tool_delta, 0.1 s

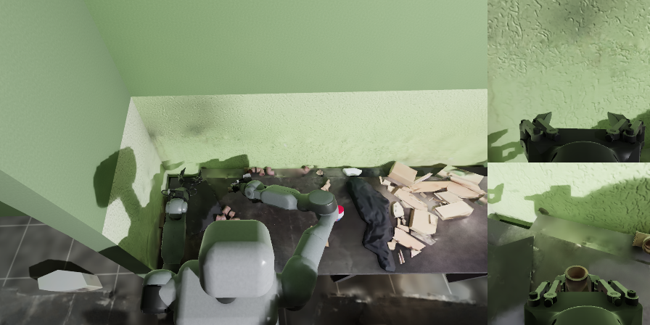R -51 1383 696, -38 79 48, 89 17 43, 33. L -279 1259 735, 11 28 95, 99 1 -12, 89. Camera 1479, 0 85 53, 100 -1 0

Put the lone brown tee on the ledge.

R551530533493501511492
